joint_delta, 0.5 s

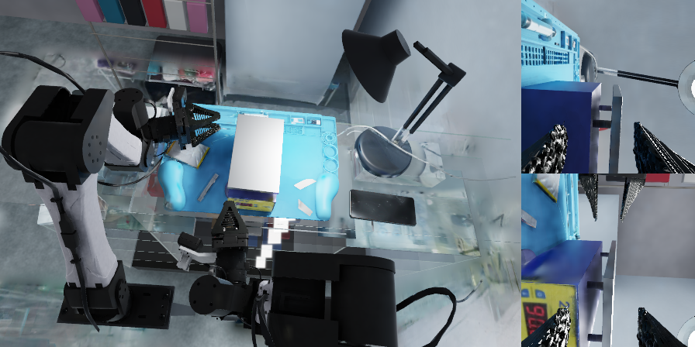R joints 86 109 20 65 78 -67, 185 26 99, 99 12 -7, 7 1 100, 44. L joints 2 125 45 64 72 -77, 400 81 89, 33 -94 -7, 6 -6 100, 44. Camera -9 2 714, 42 -5 -91, 6 -100 8

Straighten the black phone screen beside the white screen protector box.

R500504500501499499501 L500499501525516493501
